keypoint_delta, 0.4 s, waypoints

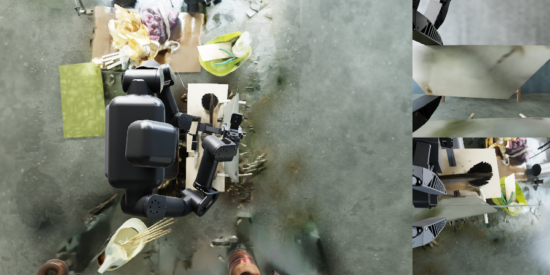R 166 1750 69, 6 93 37, 98 0 -18, 40. L 167 1830 36, 98 1 -21, -1 100 0, 79. Camera 1996, 2 100 1, 100 -2 0

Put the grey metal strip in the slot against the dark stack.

R498519508510501497493500501 L500500500500487500500514500
